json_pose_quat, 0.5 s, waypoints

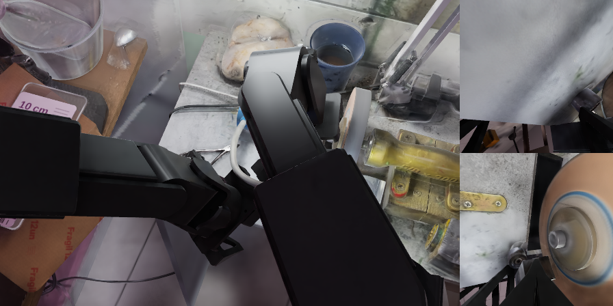R 623 -105 73, 0 -36 -93, 14 -92 36, 0. L 534 -59 -1, 25 -52 -82, 73 -46 51, 99. Camera 275 -99 723, 43 14 -89, 31 -95 0
{"right": {"position": [0.623, -0.105, 0.073], "rotation": [0.182, 0.981, 0.069, -0.013], "gripper": 0.000}, "left": {"position": [0.534, -0.059, -0.001], "rotation": [0.299, 0.855, 0.424, -0.005], "gripper": 0.099}}

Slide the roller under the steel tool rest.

{"right": {"position": [0.631, -0.106, 0.063], "rotation": [0.186, 0.980, 0.076, 0.011]}, "left": {"position": [0.484, -0.023, 0.007], "rotation": [0.296, 0.857, 0.422, -0.010]}}
